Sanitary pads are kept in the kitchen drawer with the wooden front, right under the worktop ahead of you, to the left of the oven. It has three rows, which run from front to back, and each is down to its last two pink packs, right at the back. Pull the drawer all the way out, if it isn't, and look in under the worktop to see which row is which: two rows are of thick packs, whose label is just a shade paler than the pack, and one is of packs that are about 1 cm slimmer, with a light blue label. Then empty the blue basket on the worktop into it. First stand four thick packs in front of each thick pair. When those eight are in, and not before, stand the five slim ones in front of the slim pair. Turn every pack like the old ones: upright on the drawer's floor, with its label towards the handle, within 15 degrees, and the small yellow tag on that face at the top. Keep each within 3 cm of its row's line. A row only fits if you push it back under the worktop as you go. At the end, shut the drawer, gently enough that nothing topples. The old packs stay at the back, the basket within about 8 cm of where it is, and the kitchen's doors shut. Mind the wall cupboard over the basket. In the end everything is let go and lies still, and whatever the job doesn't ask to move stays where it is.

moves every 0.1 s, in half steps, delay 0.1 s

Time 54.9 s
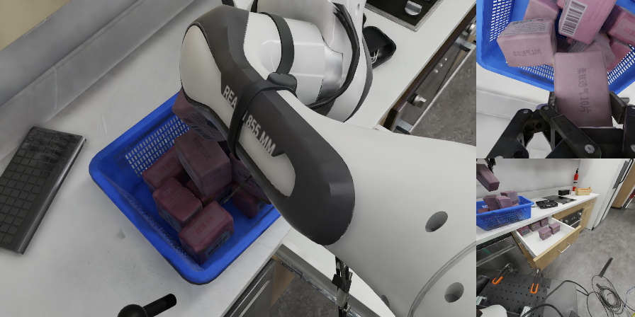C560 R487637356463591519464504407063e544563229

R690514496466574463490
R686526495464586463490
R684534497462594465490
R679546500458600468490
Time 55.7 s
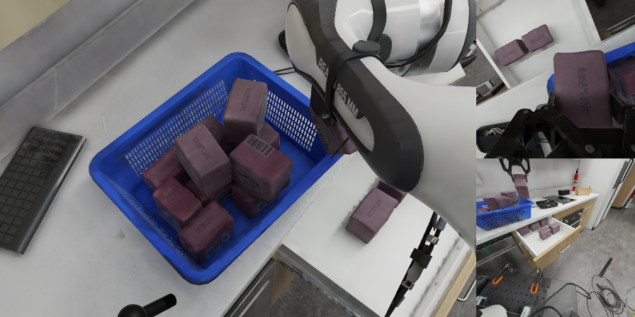C560 R539648356498600497406497465063e548566239

R666590511452594494490
R660596508456586498490
R652600507459582505490
R644604506463576509490
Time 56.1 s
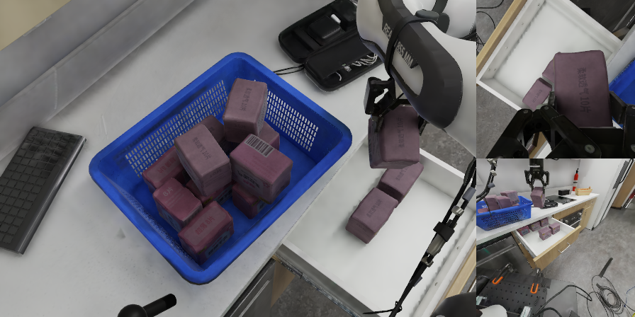C560 R563662357493597479401495510063e554573254

R638606505466570512490
R634610505468564514490
R630614504470560516490
R618614505474552515490
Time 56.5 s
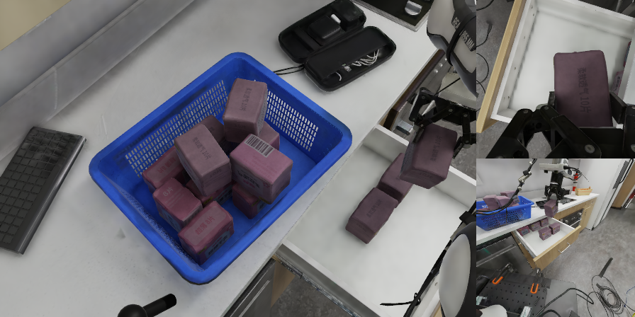C560 R584679358478593471410492542063e564585267

R608614504476548515490
R582604502480538512490
R562594502483530510490
R536570499485520504490
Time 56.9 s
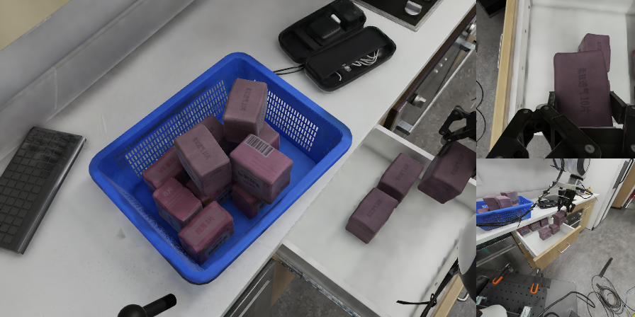C560 R599698358464589470421488560063e575599276

R518550498488514502490
R507524495490510501490
R505506495490508501490
R505496493492508499490
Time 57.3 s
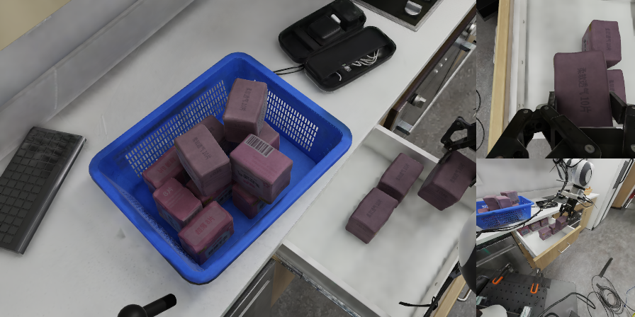C560 R602707359461587470424488564063e578606279

R503492490492508499490
R503494488490508499490
R502496486490508501490
R502496486492506501490
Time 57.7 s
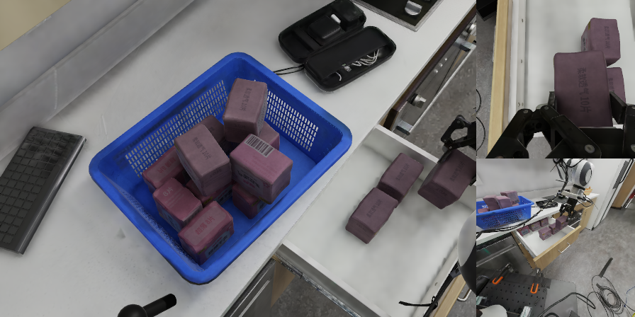C560 R602706360461587470425489565063e578607280

R505498489494504501490
R505500493
R504500497
hold
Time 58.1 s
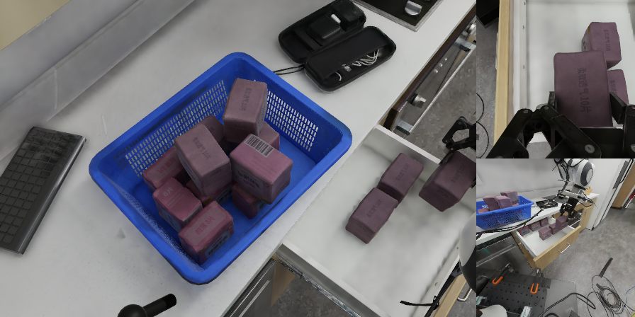C560 R603706358460586468426490567063e579607280

hold
hold
hold
hold
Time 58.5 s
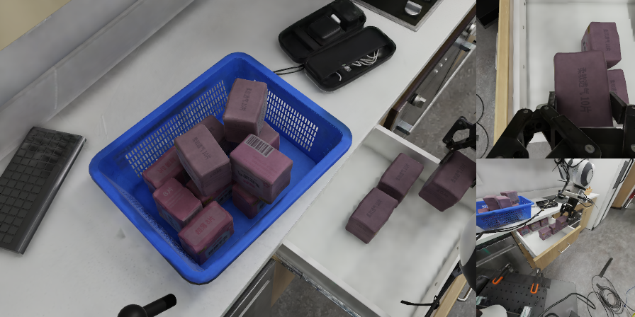C560 R603706358460586468426490567063e579608280

hold
hold
hold
hold
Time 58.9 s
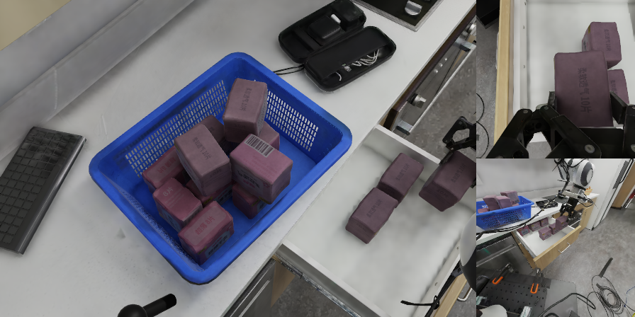C560 R603706358460586468426491567064e579608280

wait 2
R498514498
R498526498498500502490
R498550498
R500568500496502501490
R502584502
R505594509
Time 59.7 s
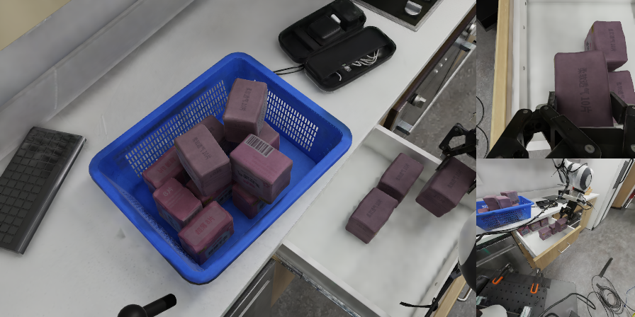C560 R602711357459584466426491567064e580611281

R506596513
R506592515
R497578526506500497490
R486564532506500497490
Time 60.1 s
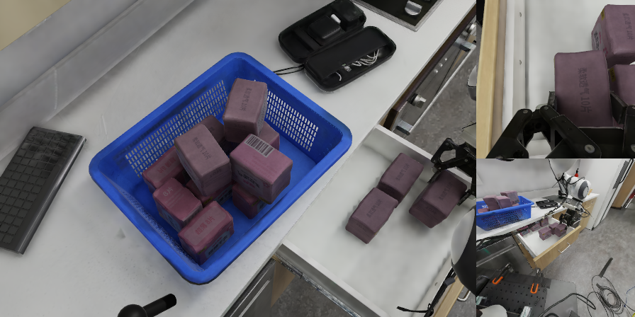C560 R602724356458584464427492568064e581618283

R470542547506500497490
R459524555506500497490
R448514564506500497490
R441510567504500497490
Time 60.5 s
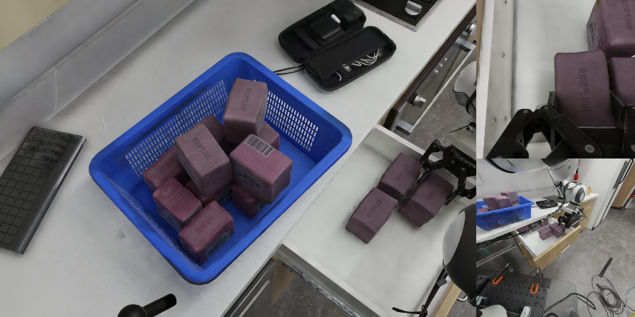C560 R598730359458584465427491567064e581622285

R437508565
R438510561
R447510550
R456508543
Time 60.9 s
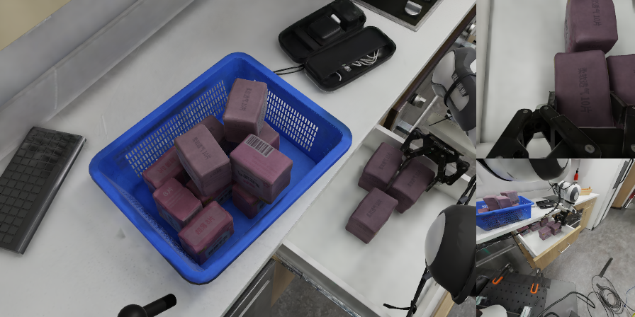C560 R589730368459585466426491567064e578627287

R472508529
R483506520
R493506511
R493504507
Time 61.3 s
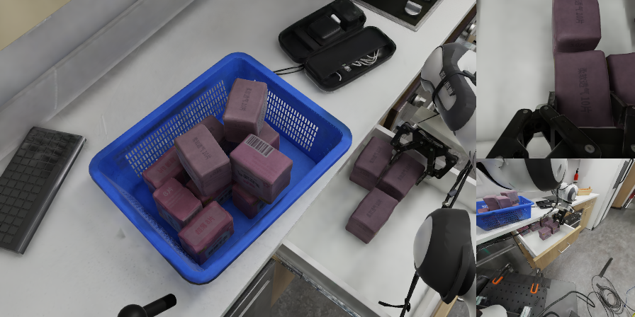C560 R585731372460585466426492567064e576632289

R493504505
R493504505
R493504505
R494504503
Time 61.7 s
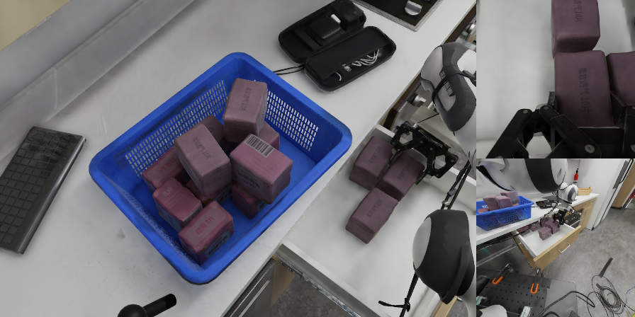C560 R584731373459585466426491567064e576633289

R496504501
R498504500
R498504500
hold
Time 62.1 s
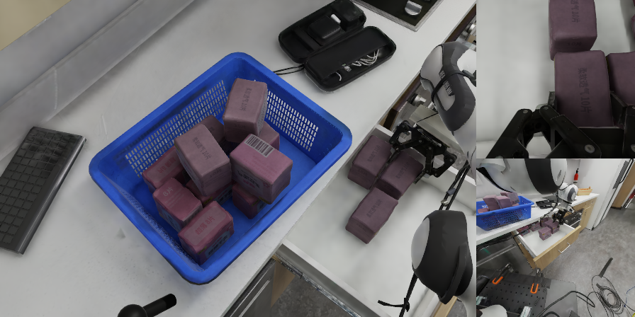C560 R584731373459585467427491567064e576634289

hold
hold
hold
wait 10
R502502498500500500514
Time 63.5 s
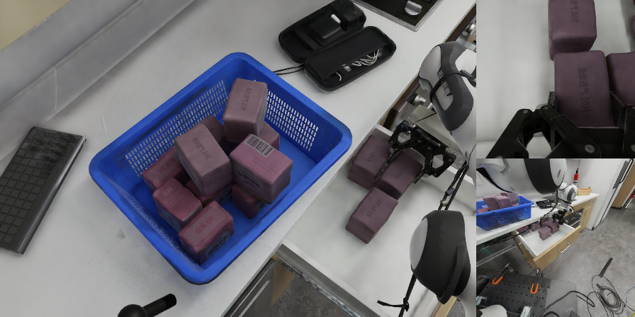C560 R584731373459585466427491567064e575634289

R502502498500500500513
R502500498500500500513
R502498500500500500508
R507472505
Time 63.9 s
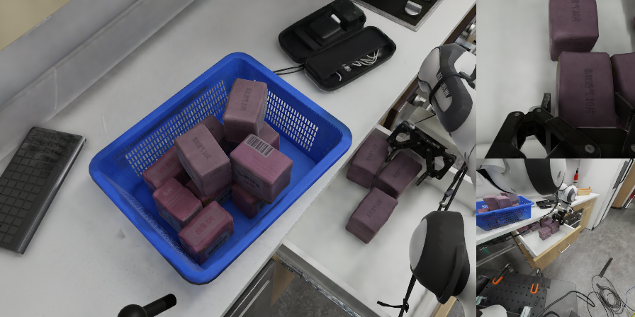C560 R583732373459584466427492567077e575635289

R511446509502502498500
R501416506502512498500
R488390497498520500500
R468370484496530503505
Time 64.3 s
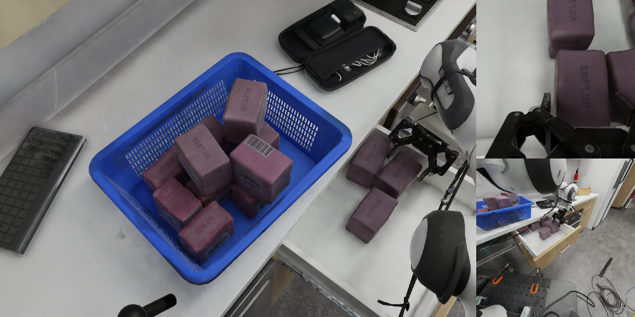C560 R584728375459585468428491569077e575632289

R451362470494538503505
R437360458493546505500
R426364450494552503500
R415366441493556505500
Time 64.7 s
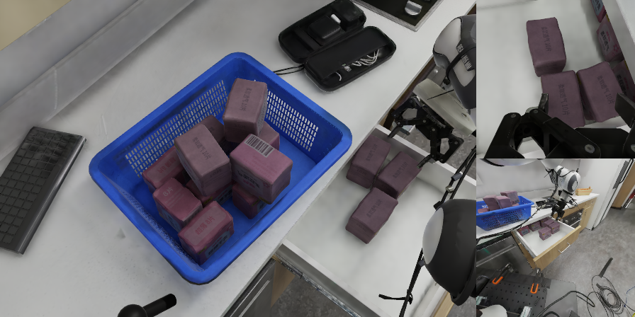C560 R579711376452584475442491581082e574617285

R404368433491560505500
R396370428491564507500
R390372426491566509500
R387378423492570513500
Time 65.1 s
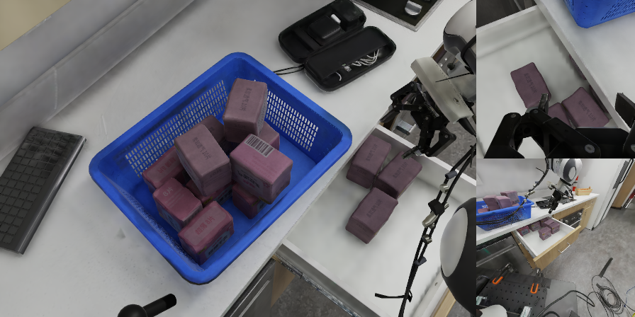C560 R567693373442581487468493595082e569596275

R385382423494572517500
R381392419495572522500
R380402416497572524500
R379416408499568526500
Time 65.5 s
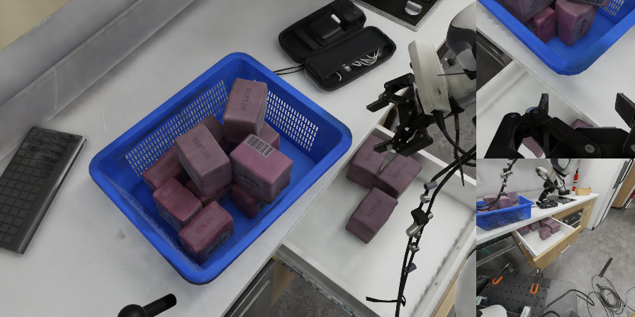C560 R551676368432573507503494600082e562578259

R377426402499566526500
R375440391501560524500
R374450383503556523500
R378462378504548519500
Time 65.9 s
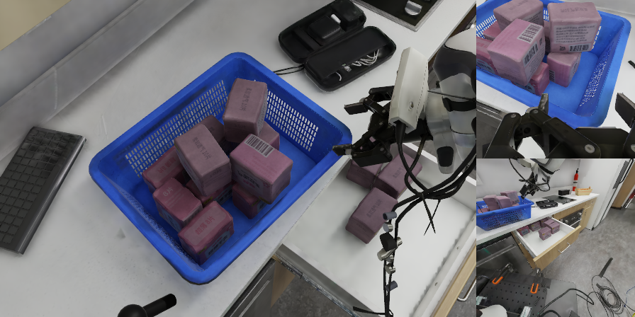C560 R533665361426560530535497594082e555567240

R385470375504542515500
R405480387503534510500
R422488399505526507500
R447498427506518501500
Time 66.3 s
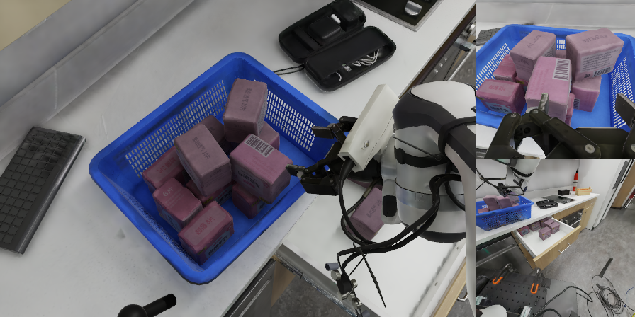C560 R514661348427551546554502584082e548562222

R464508449506512499500
R482508467504506497500
R493506479503502494500
R500502484503500494500
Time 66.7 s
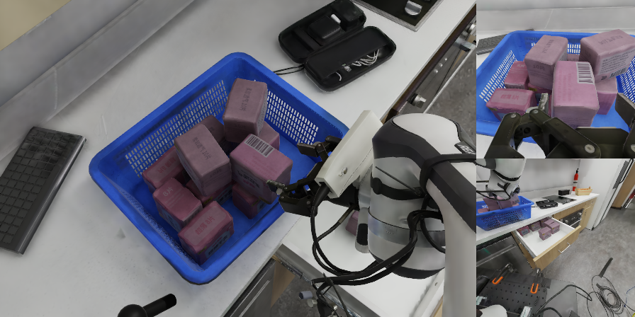C560 R509662342429549551559503580082e546561214

R500498486503500494500
R500498486503500494500
R500498486503500494500
R498496488505500495500
R497494490
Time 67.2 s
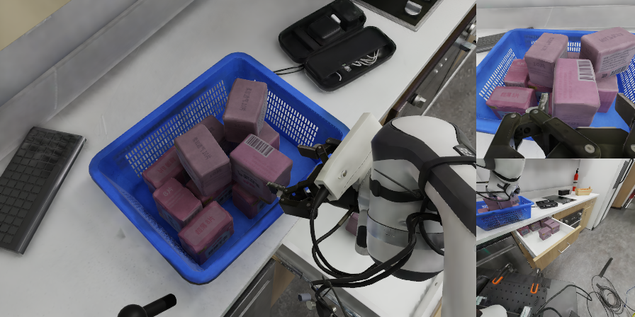C560 R509663341430550551559502580082e546561214

R499494492
R501496496
hold
hold
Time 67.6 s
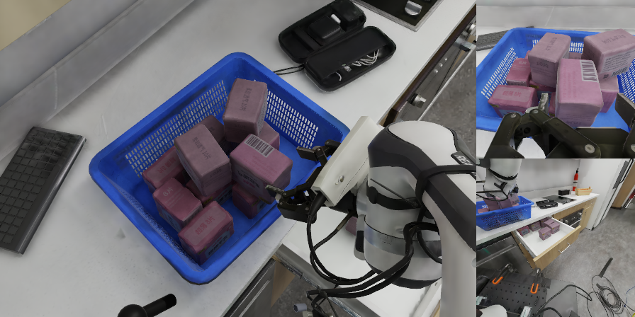C560 R508662340430550552559500580082e546561211

R501504504
R501504504
R501504504
R501504504
R499504504
R499504504
R499504504
R499504504
R499502504
hold
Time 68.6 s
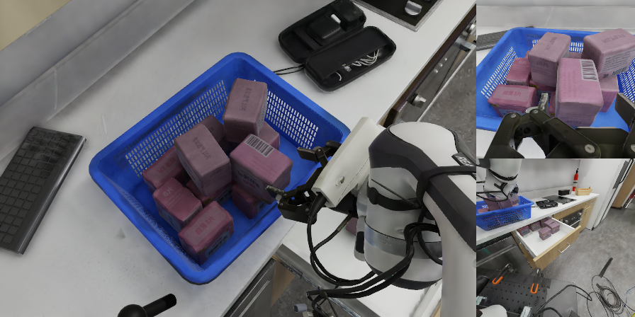C560 R509662340431550552560500580082e546561211

R499498504
R499496504
R499496504
R495504505500504500500
R493512507498508500500
R489524511498508500500
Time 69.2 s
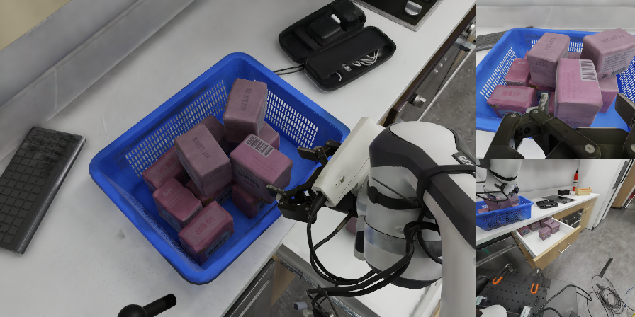C560 R508662340431550553560500580082e546561212

R484532512498506500500
R484538514
R482542516
R482542518
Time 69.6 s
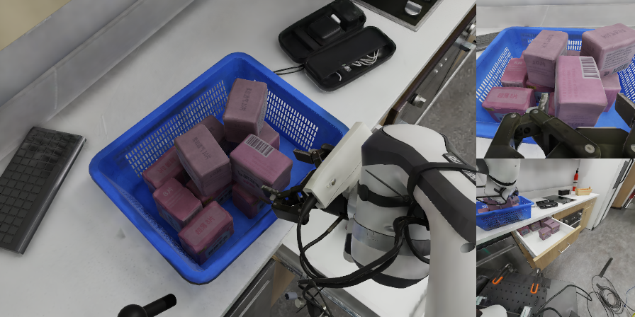C560 R507666342432549554563501578082e545562215

R482540518
R484530514
R489520511
R491510505
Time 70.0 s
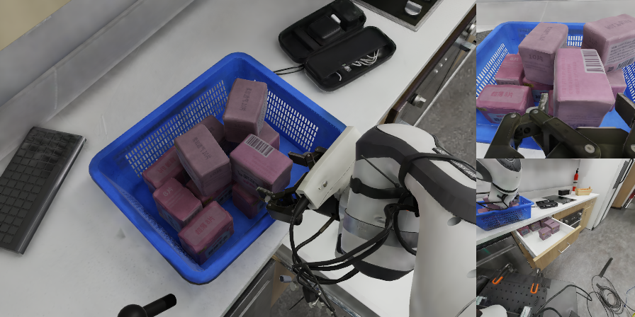C560 R505671343432549554563501578082e545562221

R494504503
R496498499501500496460
R496498498501500496460
R496498498501500496460
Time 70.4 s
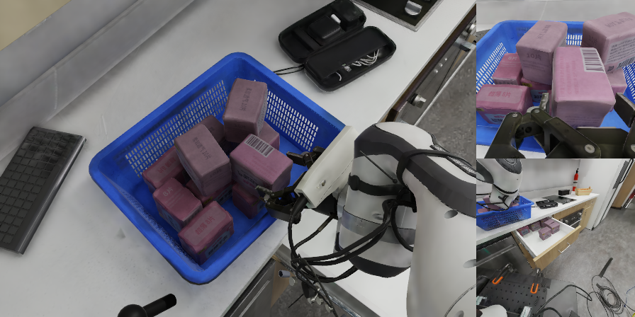C560 R505672344432549554563501578075e546562223

R497498496500500498460
R497480496500500498460
R497460496500500498460
R503438492499500496460
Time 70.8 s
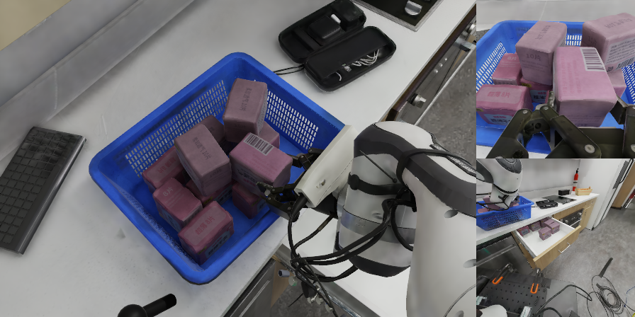C560 R505672344432549554563501578064e545562223

R510418485497498494490
R532408474494496487490
R551404464492494483490
R582414454489490474490
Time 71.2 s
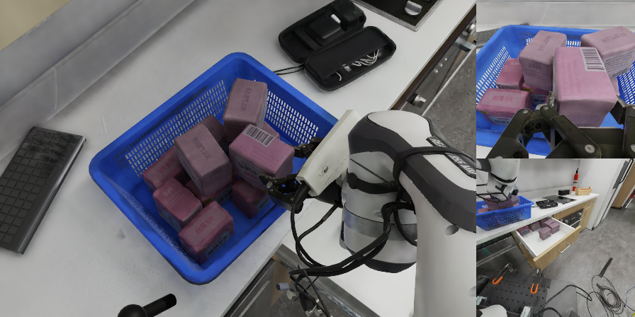C560 R505665345432552553561499579064e545562218

R604424443488486468490
R623448435487480462490
R636466432483476458490
R642498445482474453490
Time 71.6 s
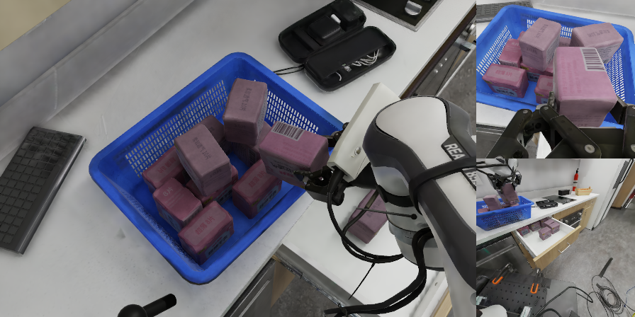C560 R522654340441567544552490585064e545562206

R642520459482472449490
R635552485480472447490
R628578506479472445490
R617604529477474445490
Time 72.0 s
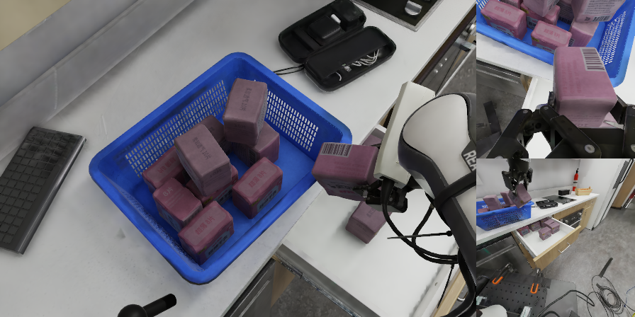C560 R544657335458584533536483592064e544562206

R609620546477474445490
R599632559479476445490
R589636562480476447490
R580634554482474447490
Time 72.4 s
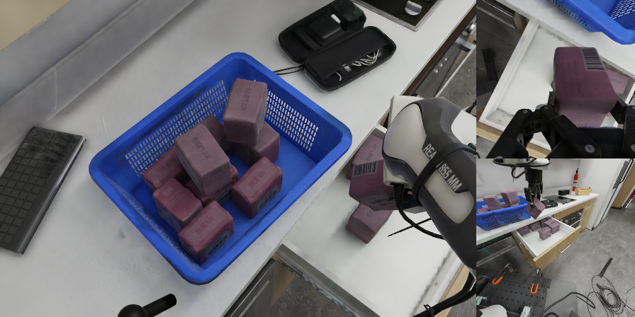C560 R561674339481596518518485597064e549562222

R573628545485470446490
R558612523489464446490
R544596504492458449490
R522568467498448451490
